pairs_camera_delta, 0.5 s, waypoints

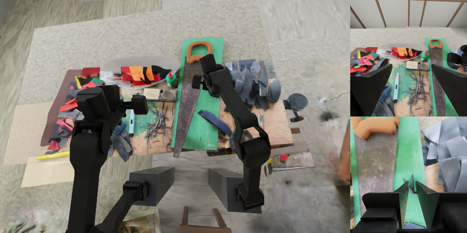R 185 -152 770, 20 -12 97, 96 19 -18, 15. L -176 -73 555, 8 -58 81, 99 -3 -12, 85. Camera 778, -10 -27 -96

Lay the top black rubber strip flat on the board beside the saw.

R: position x=+10 y=-10 z=+21 rotation rx=-6.7 ry=-1.9 rz=-1.4 grip=-1 | L: position x=+0 y=+0 z=+0 rotation rx=+0.0 ry=-0.1 rz=+0.0 grip=+1
